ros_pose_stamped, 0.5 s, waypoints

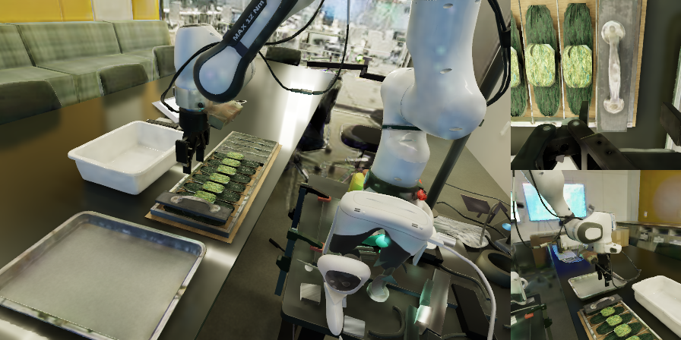R 496 136 187, 0 0 -100, -11 99 0, 71. Camera 123 716 586, 28 -82 -50, -92 -38 12
pose: {position: {x: 0.4958, y: 0.1363, z: 0.1874}, orientation: {x: 0.053, y: -0.999, z: 0.002, w: 0.001}}
gripper: {position: 0.0707}

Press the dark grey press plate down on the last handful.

pose: {position: {x: 0.4949, y: 0.1359, z: 0.1901}, orientation: {x: 0.052, y: -0.999, z: 0.001, w: 0.000}}
gripper: {position: 0.0700}
